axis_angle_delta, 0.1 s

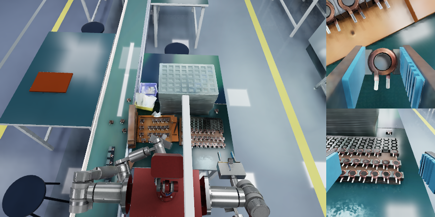R 288 -382 176, 94 2 -34, 2 -100 1, 74. L 395 14 63, 34 -14 -93, -38 -92 0, 31. Camera -107 18 1342, 53 1 -85, 3 -100 1

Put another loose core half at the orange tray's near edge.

right position: 0.0 -0.2 0.0; rotation: -0.02 -0.93 -0.37 0.1
left position: 1.7 2.3 -0.2; rotation: -0.03 -0.16 0.99 12.2; gripper: 1.9
